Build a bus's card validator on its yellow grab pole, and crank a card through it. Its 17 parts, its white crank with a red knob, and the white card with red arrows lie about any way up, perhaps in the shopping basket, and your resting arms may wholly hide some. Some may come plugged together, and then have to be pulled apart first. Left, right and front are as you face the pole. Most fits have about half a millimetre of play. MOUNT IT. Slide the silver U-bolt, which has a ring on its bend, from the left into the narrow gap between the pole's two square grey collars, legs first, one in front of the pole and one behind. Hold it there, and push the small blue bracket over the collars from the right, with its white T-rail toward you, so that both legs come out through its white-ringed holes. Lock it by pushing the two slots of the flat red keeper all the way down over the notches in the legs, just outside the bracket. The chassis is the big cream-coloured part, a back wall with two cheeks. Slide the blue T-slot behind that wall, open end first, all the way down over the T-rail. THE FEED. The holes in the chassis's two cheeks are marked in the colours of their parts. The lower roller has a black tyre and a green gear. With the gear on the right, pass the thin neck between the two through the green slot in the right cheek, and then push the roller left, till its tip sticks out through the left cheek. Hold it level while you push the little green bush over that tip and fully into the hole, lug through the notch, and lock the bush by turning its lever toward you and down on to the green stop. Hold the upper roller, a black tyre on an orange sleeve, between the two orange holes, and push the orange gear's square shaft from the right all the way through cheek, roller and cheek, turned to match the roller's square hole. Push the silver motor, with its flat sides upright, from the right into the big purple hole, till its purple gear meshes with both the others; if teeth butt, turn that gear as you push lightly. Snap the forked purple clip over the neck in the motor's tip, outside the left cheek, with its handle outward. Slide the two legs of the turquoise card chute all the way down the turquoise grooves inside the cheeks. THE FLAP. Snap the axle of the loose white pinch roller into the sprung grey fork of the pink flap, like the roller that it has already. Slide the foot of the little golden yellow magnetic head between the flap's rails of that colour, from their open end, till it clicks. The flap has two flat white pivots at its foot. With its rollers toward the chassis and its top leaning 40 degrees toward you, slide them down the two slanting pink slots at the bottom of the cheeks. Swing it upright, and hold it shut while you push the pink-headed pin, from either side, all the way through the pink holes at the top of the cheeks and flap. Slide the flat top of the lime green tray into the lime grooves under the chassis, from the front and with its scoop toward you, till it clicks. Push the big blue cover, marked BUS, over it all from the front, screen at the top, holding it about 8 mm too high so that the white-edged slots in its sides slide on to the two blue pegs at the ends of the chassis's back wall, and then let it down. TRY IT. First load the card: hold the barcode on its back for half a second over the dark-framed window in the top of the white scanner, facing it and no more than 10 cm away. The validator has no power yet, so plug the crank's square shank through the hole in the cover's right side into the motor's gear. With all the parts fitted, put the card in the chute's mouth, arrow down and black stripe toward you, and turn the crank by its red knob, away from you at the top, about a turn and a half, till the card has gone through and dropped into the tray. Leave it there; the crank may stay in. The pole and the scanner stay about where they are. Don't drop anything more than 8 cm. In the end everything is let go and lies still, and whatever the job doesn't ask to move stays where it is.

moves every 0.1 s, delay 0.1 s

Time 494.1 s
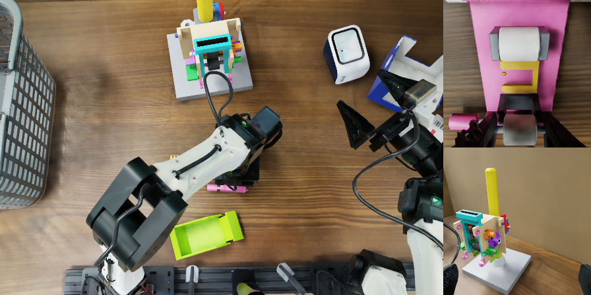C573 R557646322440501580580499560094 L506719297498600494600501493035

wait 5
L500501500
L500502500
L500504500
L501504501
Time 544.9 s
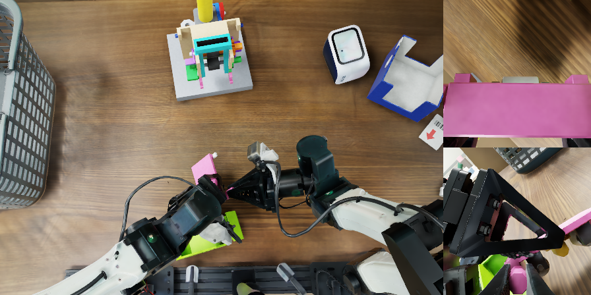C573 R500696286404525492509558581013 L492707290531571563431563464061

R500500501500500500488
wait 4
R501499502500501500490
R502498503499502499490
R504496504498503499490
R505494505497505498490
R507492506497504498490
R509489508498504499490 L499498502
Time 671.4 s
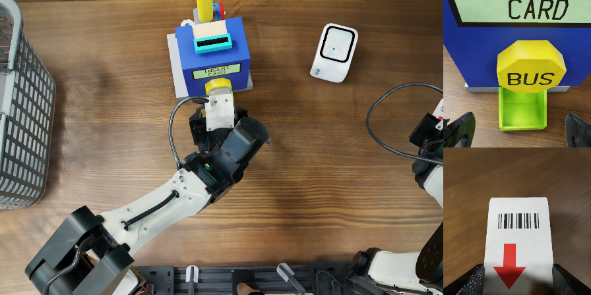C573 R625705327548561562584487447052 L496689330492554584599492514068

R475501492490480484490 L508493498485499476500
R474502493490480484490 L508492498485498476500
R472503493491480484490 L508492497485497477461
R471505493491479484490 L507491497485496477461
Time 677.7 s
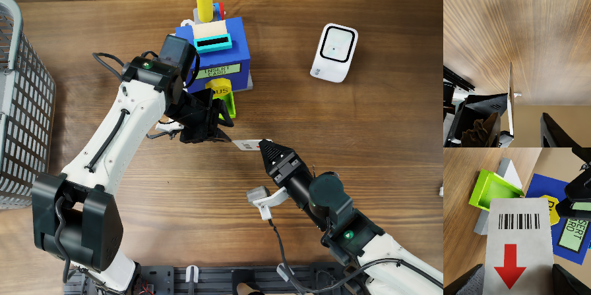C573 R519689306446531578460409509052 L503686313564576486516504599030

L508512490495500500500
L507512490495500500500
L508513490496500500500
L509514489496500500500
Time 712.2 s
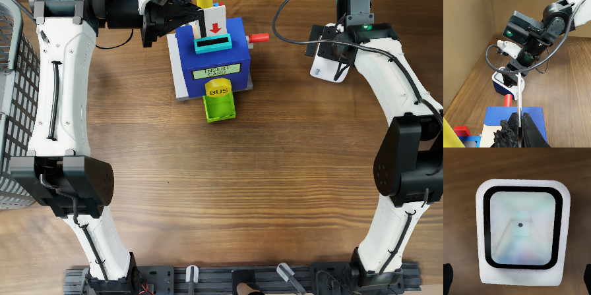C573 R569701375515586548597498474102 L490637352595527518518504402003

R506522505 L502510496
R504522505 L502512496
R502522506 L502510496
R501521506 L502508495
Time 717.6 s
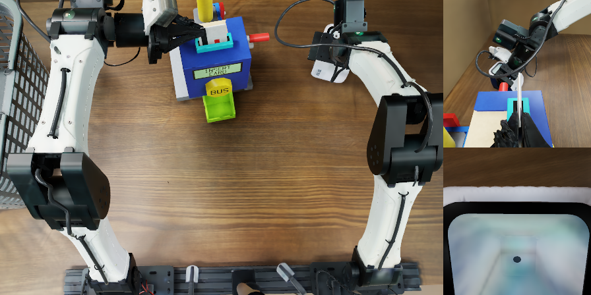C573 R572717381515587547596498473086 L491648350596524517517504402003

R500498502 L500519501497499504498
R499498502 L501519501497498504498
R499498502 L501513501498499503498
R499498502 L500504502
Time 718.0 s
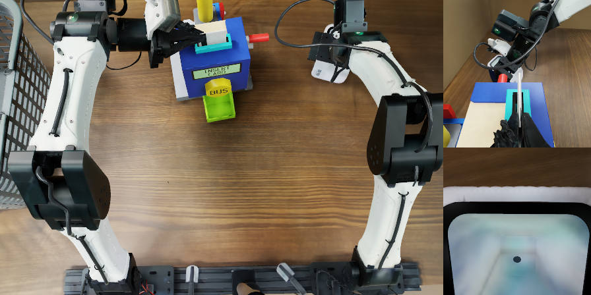C573 R572717381515587547596498473086 L491653350595527518518503402003

R499499502
R499498502
R499499502
R499499502
R500499502 L500498501
R500499502 L500498501
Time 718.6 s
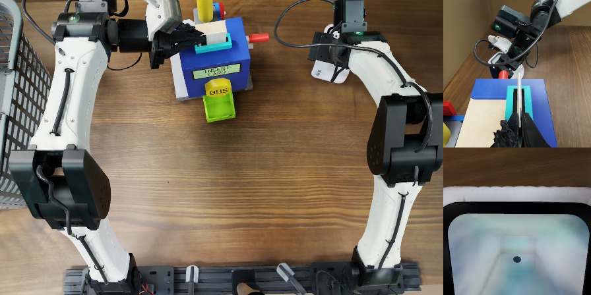C573 R572717381515587547596498473086 L491654350594528518518503402003

R499499502 L500497500
R499499502 L500497500
R500499502 L500497500
R500499502 L500497500
R500499502 L500497500
R500499502 L500498500
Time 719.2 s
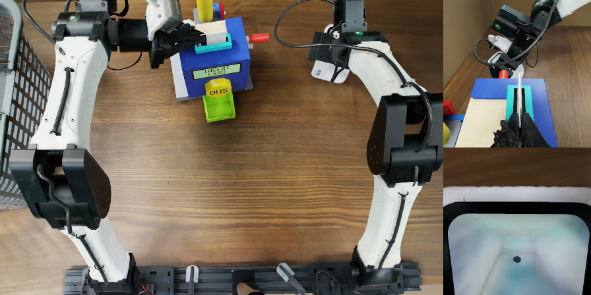C573 R572716381515587547596498473086 L491654351594528518518502402003

L500498500
hold
hold
hold
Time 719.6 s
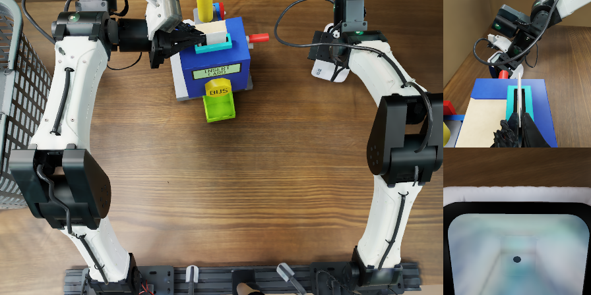C573 R572716382515587548596498473086 L491654351594528518518502402003

hold
R500496500 L500499500500500500515
R500492500 L500499500500500500515
R502490500500497501490 L500499500500500500510
R504489499500494501490
R506489499500489501490 L495499499
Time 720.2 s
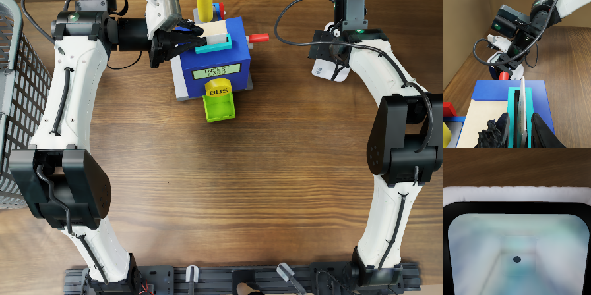C573 R571715382514587547597497476086 L491653351595527518518502402016

R507488499501485501490 L491497499
R511487499502483501490 L486494499
R511487498502482501490 L482491500503500500500
R509489495501480502490 L477488501505499500500
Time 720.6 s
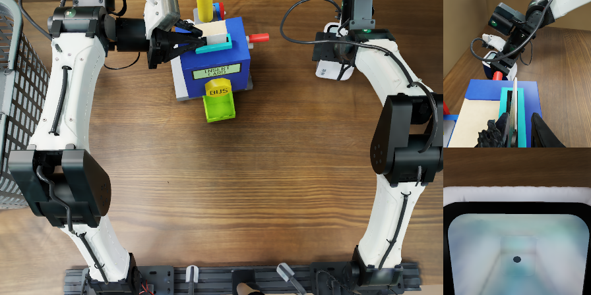C573 R574715383508587548599497490086 L489651349595528516517496402016

R506490493501479502490 L476485502506500500500
R503490494501484502490 L483489502506500501500
R502490493501486502490 L484491504508500501500
R501490493501486503490 L485493501506500501500
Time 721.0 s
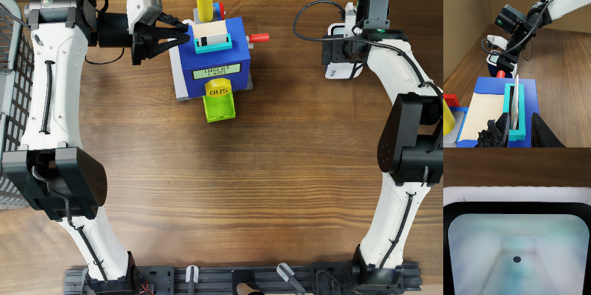C573 R576715383501587549600496506086 L484646348595528516518497402016

R502490493501487503490 L484492501505500500500
R503490493501490503490 L486494503505500500500
R504492494501488503490 L491498503505500500500
R504494494501486503490 L494501503505500501500
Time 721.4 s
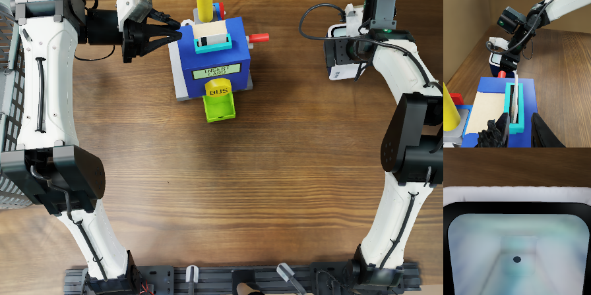C573 R576715382495588548599496517086 L480644348595528517518499402016

R503494495501488503490 L495502502503500501500
R502496496501491503490 L495502502
R499498497501494503490 L495502502
R498501497501496504490 L496502502
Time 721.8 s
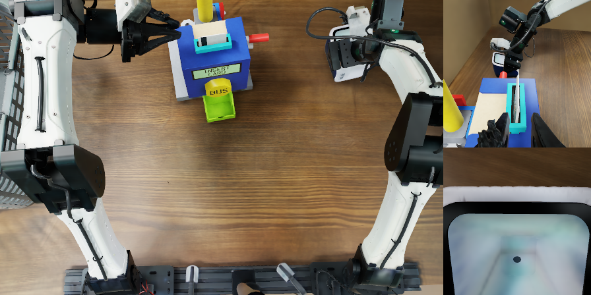C573 R577716381492587548597495526086 L480644348595528517517501401016

R499503497501497504490 L497502501
R499504496500498504490 L499502501
R500505494499499504490
R500505493498499504490
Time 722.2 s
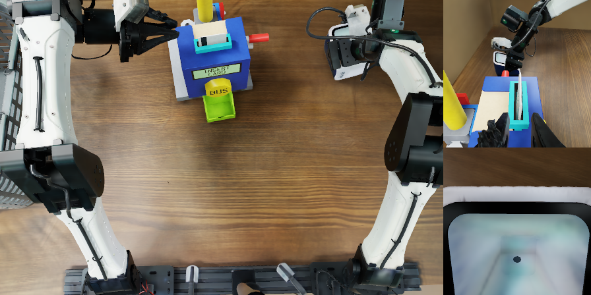C573 R577715382491586549596495527086 L479644348595528517517502402016

R500505493498500504490
R500505493499500504490
R500505493499500504490
R500506493498500504490
R500503494498500503490
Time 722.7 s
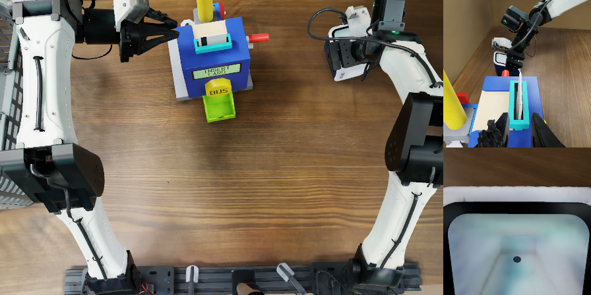C573 R577716382489587549596497528086 L479644348595528517517502402016

R499500497
R498500497
R499500498
hold
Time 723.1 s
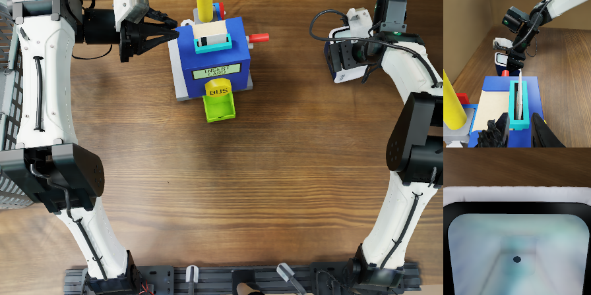C573 R577717381487587548596499528086 L479644348595528517517502402016

hold
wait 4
R500499499500500500518
R500499499500500500518
R500499500500500500513
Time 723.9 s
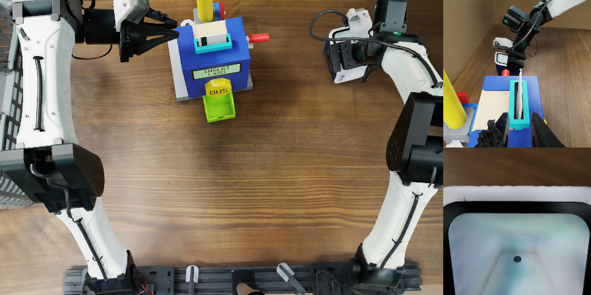C573 R577716381487587548596499528102 L479644348594528517517502402016

hold
hold
hold
R501494498
R502488497
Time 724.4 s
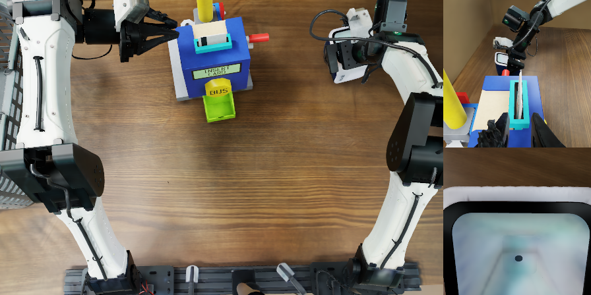C573 R577716381487587548596499528102 L479644348594528517517502402016

R502479495
R503474496
R504469496
R504467496
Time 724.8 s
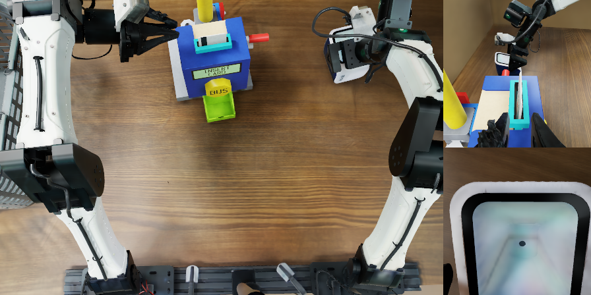C573 R577710377487588546596500528102 L479644348594528517517502402016

R501467500507493499500
R496467505511486499500
R491470505513480498500
R487477501512477498500
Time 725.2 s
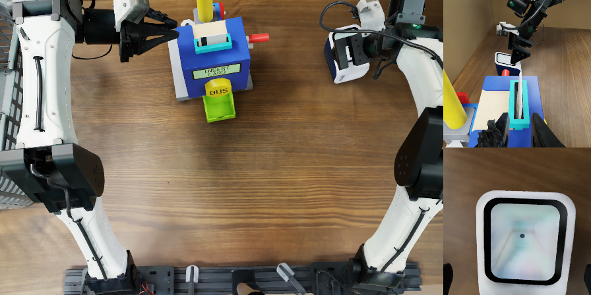C573 R577699377483584552594497535102 L479644348594528517517502402016

R484483497511475498500
R483484496510475498500
R480483496511474497460
R477481496512474497460
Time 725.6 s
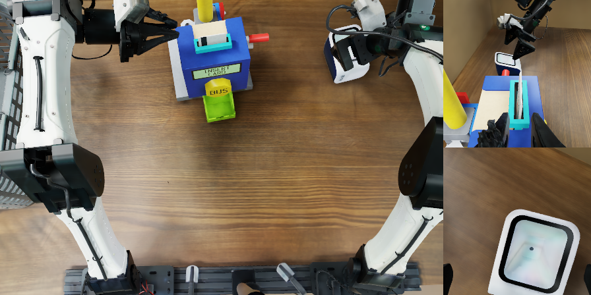C573 R572692376472579555583491555083 L479644348594528517517502402016

R475482495512474498460
R473482494513474498474
R471483493513474498485
R469483492513474498500
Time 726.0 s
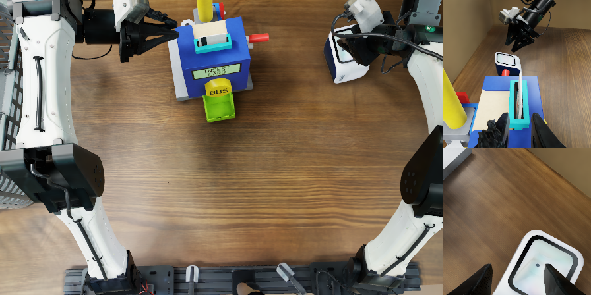C573 R566685373461572557569482570038 L479644348594528517517502402016

R465483492512474498500
R461483491512473499500
R457484489512472499500
R456482489513472500500
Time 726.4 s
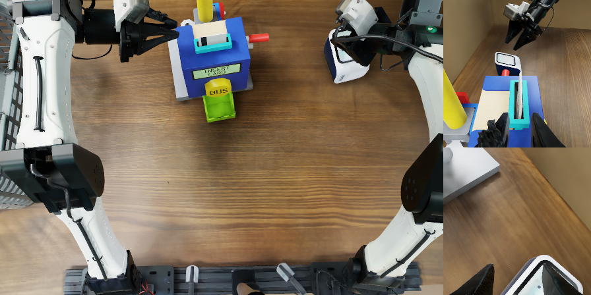C573 R558680370449567554551473582038 L479644348594528517517502402016

R456482489514473500500
R457482490514473500500
R458484491514474500500
R460486493515474501500
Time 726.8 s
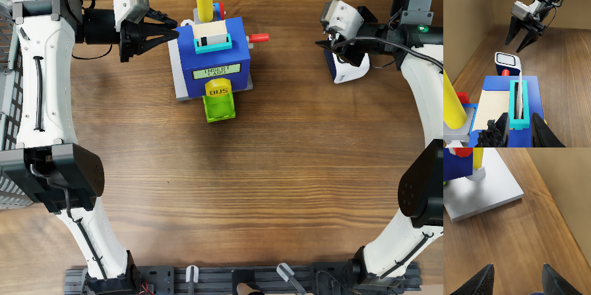C573 R547675366437561547531464588038 L479644348594528517517502402016

R461484496517475501500
R461485497518475501500
R462488498518476502500
R463491499518476502500
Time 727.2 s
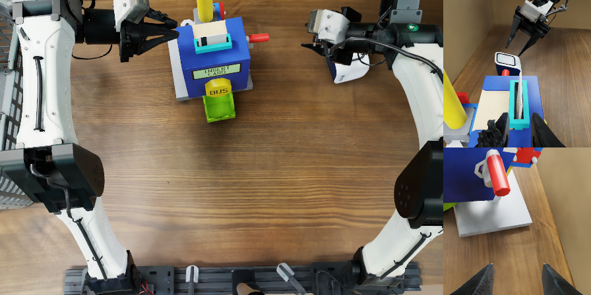C573 R538671363426554541512451586038 L479644348594528517517502402016

R472496501513482502500
R473500502513483502500
R475506503511485501500
R474509503510485501500
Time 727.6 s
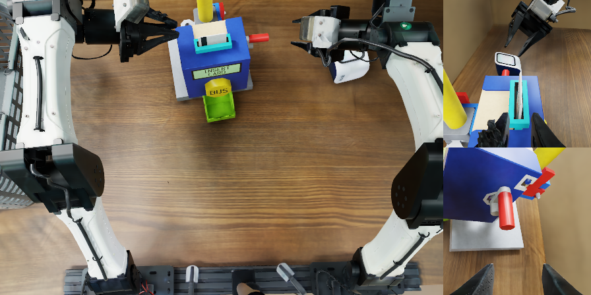C573 R532667362420547537500438579038 L479644348594528517517502402016

R479511503507488501500
R481511504506489501500
R482510505506490502500
R481510505506490502500
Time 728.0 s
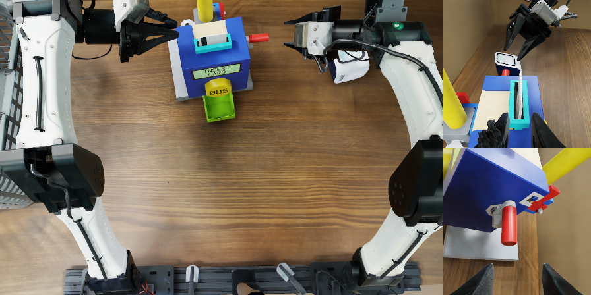C573 R529667361417544533494433574038 L479644348594528517517502402016

R480511504506490502500
R480511503506489501500
R482511503504491501500
R486512504502493501500
